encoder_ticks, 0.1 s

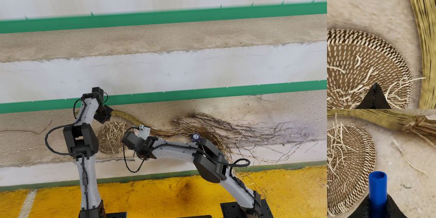R joints 62 135 111 -27 30 65, 353 162 93, 70 23 -68, -9 -91 -40, 15. L joints 4 139 131 -68 1 -49, 528 357 85, 24 0 -97, 77 -60 19, 0. Camera -112 31 846, 67 -3 -74, -7 -100 -3
2750,3586,3311,1738,2391,2792,15,2098,3633,3540,1275,2064,1490,0

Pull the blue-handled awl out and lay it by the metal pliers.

2695,3539,3352,1538,2321,2993,0,2087,3629,3499,1387,2056,1169,0
